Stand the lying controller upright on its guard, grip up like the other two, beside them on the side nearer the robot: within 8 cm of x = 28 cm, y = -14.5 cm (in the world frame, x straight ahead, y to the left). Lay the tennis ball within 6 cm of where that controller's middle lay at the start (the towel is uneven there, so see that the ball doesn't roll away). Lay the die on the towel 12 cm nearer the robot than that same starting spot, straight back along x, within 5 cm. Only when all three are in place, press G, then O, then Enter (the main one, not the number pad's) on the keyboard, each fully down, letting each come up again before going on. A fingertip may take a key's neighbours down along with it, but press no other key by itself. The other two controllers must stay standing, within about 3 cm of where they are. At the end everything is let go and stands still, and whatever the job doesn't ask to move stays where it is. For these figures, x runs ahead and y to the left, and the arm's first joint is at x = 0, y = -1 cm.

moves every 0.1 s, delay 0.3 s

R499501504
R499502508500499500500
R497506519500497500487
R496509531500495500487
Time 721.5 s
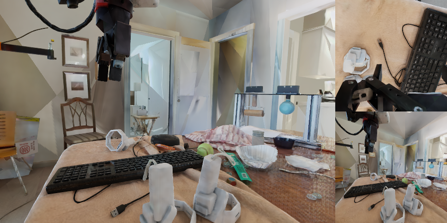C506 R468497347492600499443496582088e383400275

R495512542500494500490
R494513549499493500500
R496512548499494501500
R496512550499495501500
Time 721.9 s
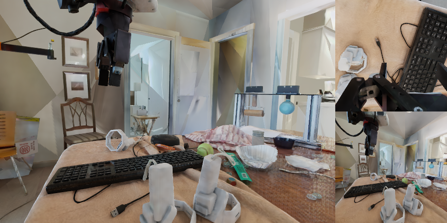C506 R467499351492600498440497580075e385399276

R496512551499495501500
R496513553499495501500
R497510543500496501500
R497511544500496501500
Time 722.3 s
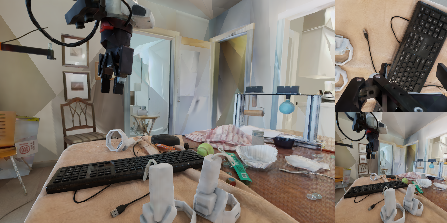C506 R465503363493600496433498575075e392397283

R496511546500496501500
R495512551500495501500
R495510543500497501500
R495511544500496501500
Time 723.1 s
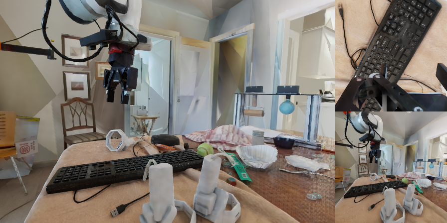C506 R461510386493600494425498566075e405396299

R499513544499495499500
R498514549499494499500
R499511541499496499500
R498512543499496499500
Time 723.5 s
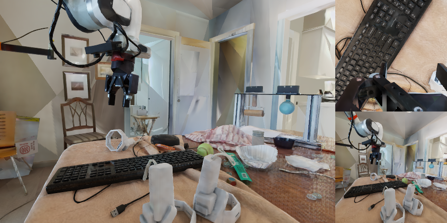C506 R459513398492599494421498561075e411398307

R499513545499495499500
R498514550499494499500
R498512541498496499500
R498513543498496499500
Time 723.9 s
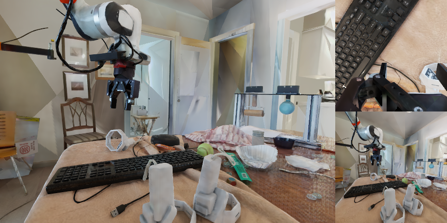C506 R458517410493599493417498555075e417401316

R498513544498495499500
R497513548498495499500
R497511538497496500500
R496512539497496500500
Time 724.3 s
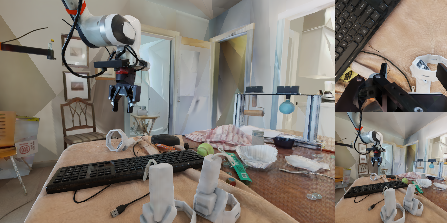C506 R456521422494600492413498550075e421405325

R497511538497496500500
R498510537497496500500
R498508532497497500500
R499508527497497499500
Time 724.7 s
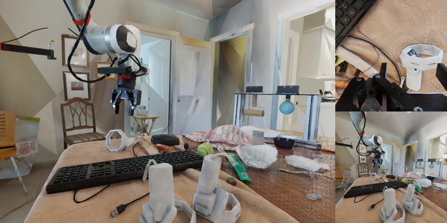C506 R455524432494599492411498545075e424410333

R499506523497498499500
R499505520498498499500
R499504517
R500503514498499499500
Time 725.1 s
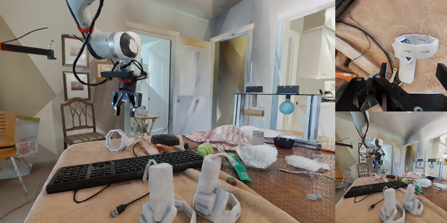C506 R454527440494599491409499541075e427416340

R500502511
R500502511497499500500
R499502511
R499503511498499499500
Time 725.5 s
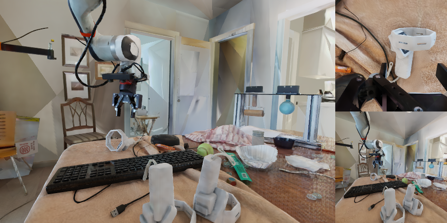C506 R453528445495599491408499539075e428419343

R499503508
R500502505
R500500503
hold
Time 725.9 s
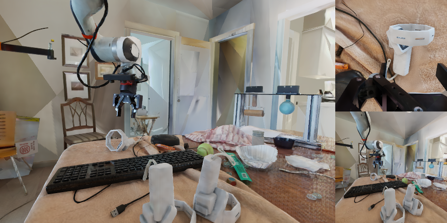C506 R453529448495599490408499539075e428421345

hold
hold
hold
hold
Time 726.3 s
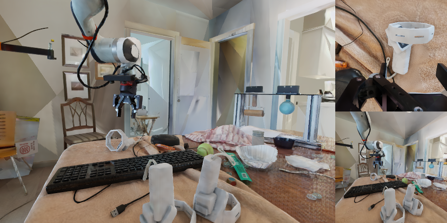C506 R453529449495599490408499538075e428422346

hold
hold
hold
hold
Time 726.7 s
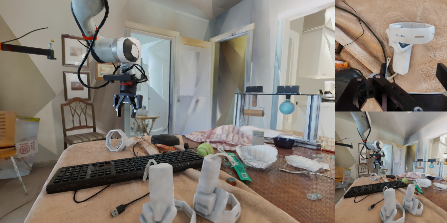C506 R453529449496599489408500538075e428422347

hold
R501505501499500501477
R501510503497501502477
R504524509494503503481
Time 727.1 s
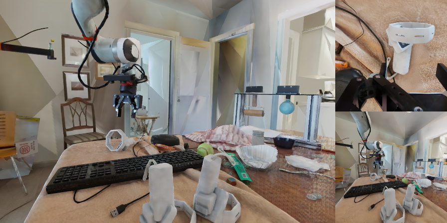C506 R453529449496599489408500539075e428423347

R505535515492504504491
R505532516494504503500
R507538519494504503500
R508540519493504503500
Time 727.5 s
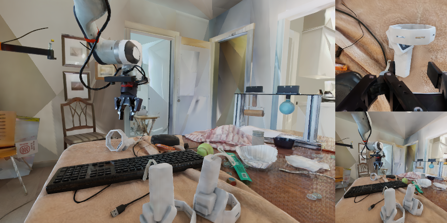C506 R453533449493598484409500540051e430427350

R508532516494503502500
R507534515496502501500
R506537513
R505535509
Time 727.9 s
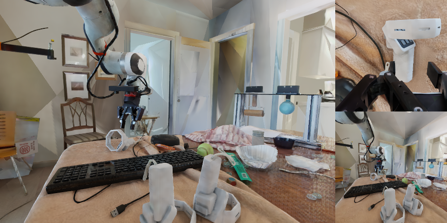C506 R454542452489597478410500544051e432438357

R504533506
R504527505
R504522506
R505516507
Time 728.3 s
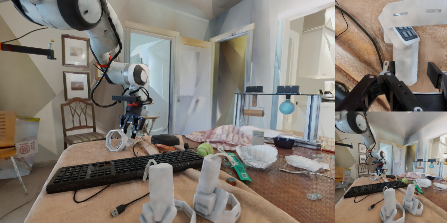C506 R454554454487596474411500545051e433449362

R505512507
R505508506
R505505506
R505503506
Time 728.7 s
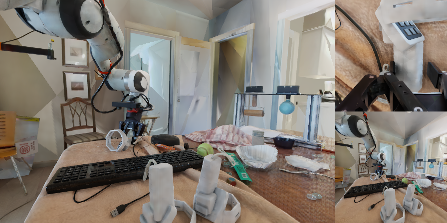C506 R454559454486595473411500545051e434452364

R505502505
R504503505502500499460
R504503504502500499460
R503503504501500499460
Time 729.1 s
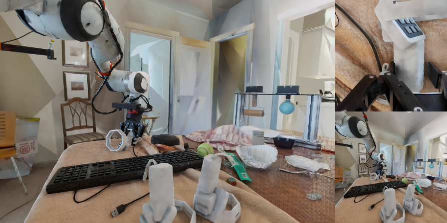C506 R455560454487595474411500545051e434453364

R502503503501500500460
R501502503501500500460
R500502502501500501460
R500502501
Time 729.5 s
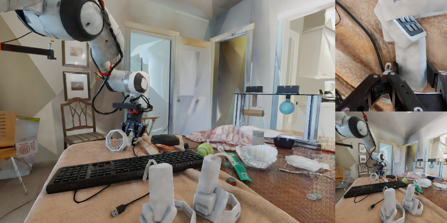C506 R455560455488596474411501545043e433454364

R499502501
R499502501
R499502501
R499497501
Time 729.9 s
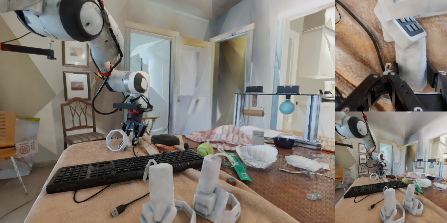C506 R456560455488596475411501545043e433454364

R499493500
R497481497
R496469493
R495464489
R495460485
R494467482
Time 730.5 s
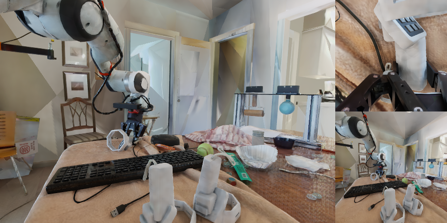C506 R456560456488596476411500546043e433453364

R493475480497499501490
R494482480496499501490
R494486481496499501490
R495486482497499501490
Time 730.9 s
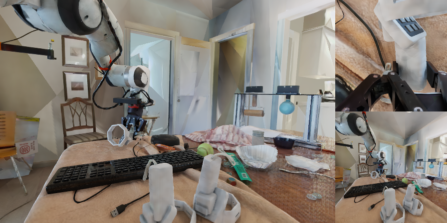C506 R456554458488597478411500546043e433450363

R495486482497499501490
R496486484497500501490
R496489486
R496494491
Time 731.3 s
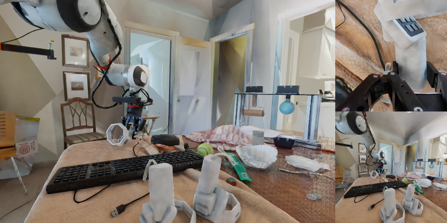C506 R456552456489597477411500545043e432448362

R496499495
R496502499
R498503502
R499503503
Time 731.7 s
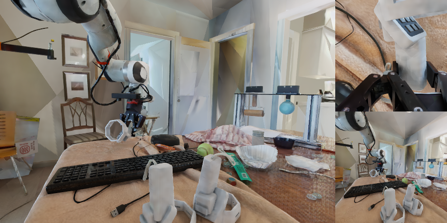C506 R455549452488596475411501545043e432444361

R501502504
R501502504
R501502504
R501502504
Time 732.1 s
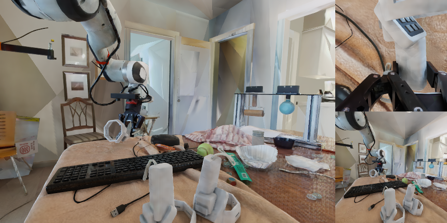C506 R454549452488596474411500545043e432444360

R501502504
R501502504
R501502504
R501502504
R501502504
R501502504
R501501503
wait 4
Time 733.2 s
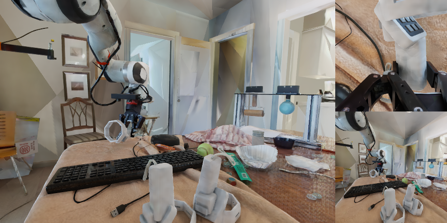C506 R455550453487596475411500545043e433444361

hold
R499497496500500499490
R498494494499502497490
R496486486499505494490
R495479478498507490490
R496471466498510485490
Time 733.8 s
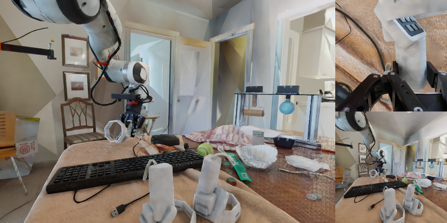C506 R455550453487596475411500546043e433444361

R497466456497512481490
R502468447496514478490
R505471441495516476490
R508476439495517475490
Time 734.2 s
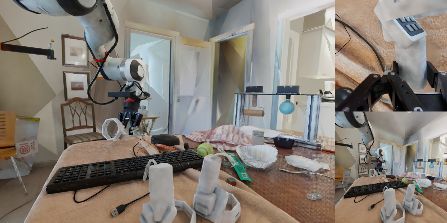C506 R453546451492597476416506554043e431439359

R509479438496517476490
R509481440497516476490
R509481441497516476490
R509480442497516476490
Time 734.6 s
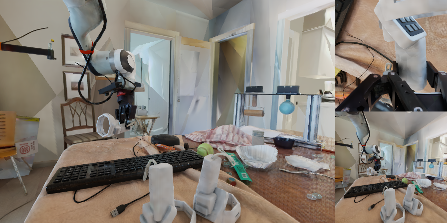C506 R454539441508596472430525567043e424427353

R509480443497516477490
R509479443497517477490
R509479442497517477490
R509477442496517477490
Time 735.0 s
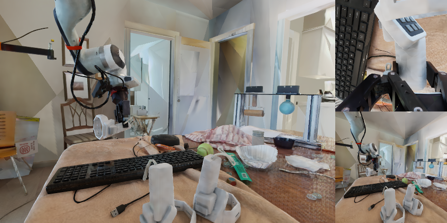C506 R456535427525590465454543578043e418418346

R508477443496516477490
R508476443496516478490
R508477444496516478490
R508477444496517478490
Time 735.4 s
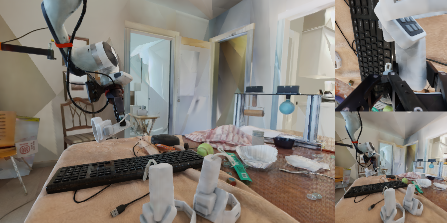C506 R459532414537582457481552583043e414414343

R508477445496517477490
R508477445496516477490
R508477445496516478490
R508479443496516478490
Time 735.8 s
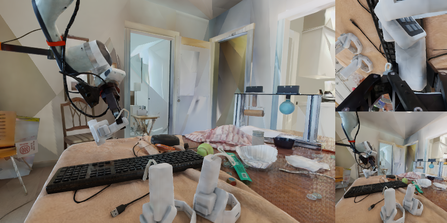C506 R460528403544573448505556583043e411412340

R508481441496515479490
R507484452497510484490
R506487450497509486490
R505488447497510486490
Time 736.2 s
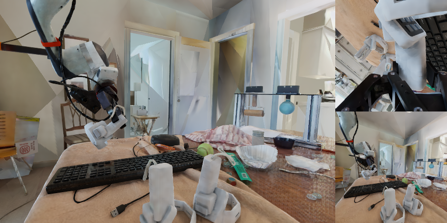C506 R463524388548560436536554576043e410411339

R505488447497509486490
R505490445497509486490
R505490443497510485490
R504490443497509486490
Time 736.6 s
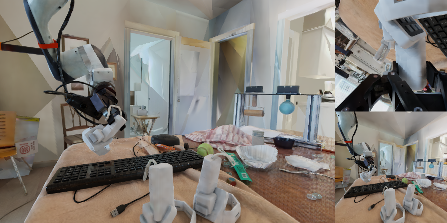C506 R464524378548552429550550571043e410410338

R504490442497510486490
R504490441497510486490
R504490443498509486490
R504491442498509486490
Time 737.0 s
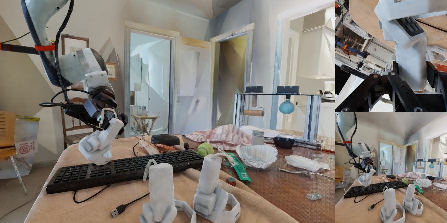C506 R465525365546544423565543563043e410409337

R504491441498510486490
R504490443497510487490
R504490443497510487490
R505491442498511487490
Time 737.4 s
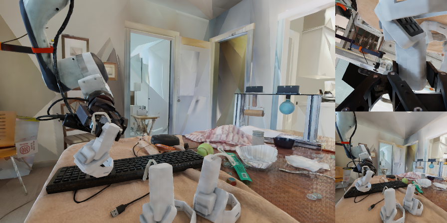C506 R466525351542536417578533553043e411409336

R504492444498510487490
R505492443498511487490
R504493442498511487490
R504493445498510488490
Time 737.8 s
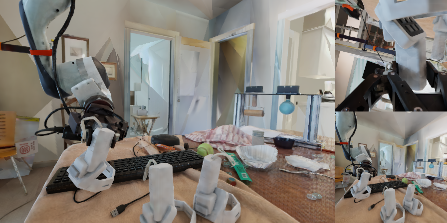C506 R468526337536528411588521542043e412409335

R504498445498510488490
R504503446498509489490
R503504456499507492490
R504511461499506494490e500503505
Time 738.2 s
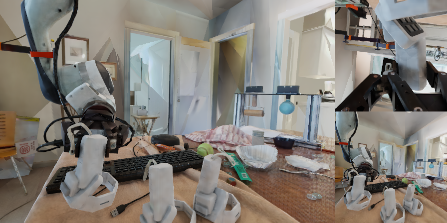C506 R469526322528522407595509531043e415409334

R504514466499504495490e498506511
R503515470499503496490
R501515476499502497490
R499514482
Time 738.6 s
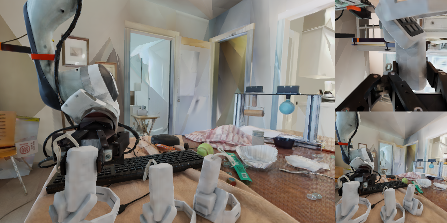C506 R470528311522518404598499522043e417409335

R497512486
R496510488499501499490e484510518
R496506489e482509516
R497505490
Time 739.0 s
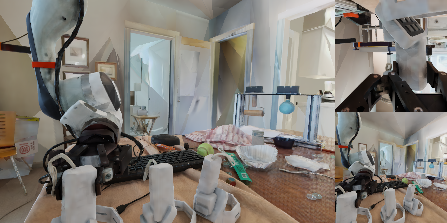C506 R472534305520517404598496520043e416413341

R497505491
R496506491
R496506491e480509514
R496507492e476511515
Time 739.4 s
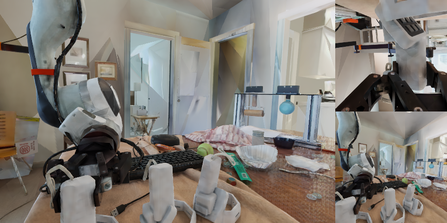C506 R472536304520516403598493519043e413416345

R497507493501500503490
R497507494500499503490
R498506493501499504490
R498506493502500505490
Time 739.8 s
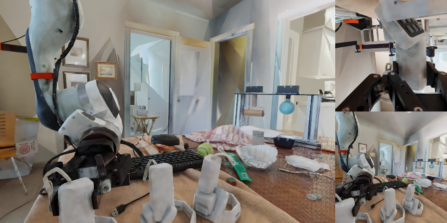C506 R472536303519515403598492518043e409418348

R498506493502501505490
R498506493502501505490
R498506493502501505490
R498506493502501505490
